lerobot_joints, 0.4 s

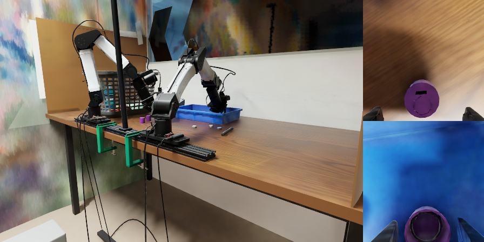R joints 13 143 113 -29 10 16, 589 -139 27, 54 -5 -84, -8 -100 1, 39. L joints -36 80 36 -18 0 -1, 244 72 60, 37 -27 -89, -59 -81 0, 52. Camera -519 -792 242, 74 64 -20, 66 -75 0
{"right_j1.pos": 13.3, "right_j2.pos": 143.2, "right_j3.pos": 113.2, "right_j4.pos": -28.7, "right_j5.pos": 9.8, "right_j6.pos": 15.8, "right_grip.pos": 40, "left_j1.pos": -36.2, "left_j2.pos": 80.4, "left_j3.pos": 35.5, "left_j4.pos": -17.8, "left_j5.pos": 0.5, "left_j6.pos": -0.7, "left_grip.pos": 53}

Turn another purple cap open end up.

{"right_j1.pos": 13.3, "right_j2.pos": 142.7, "right_j3.pos": 115.0, "right_j4.pos": -29.9, "right_j5.pos": 9.8, "right_j6.pos": 15.7, "right_grip.pos": 55, "left_j1.pos": -35.8, "left_j2.pos": 85.8, "left_j3.pos": 35.7, "left_j4.pos": -14.1, "left_j5.pos": 0.7, "left_j6.pos": -0.4, "left_grip.pos": 53}
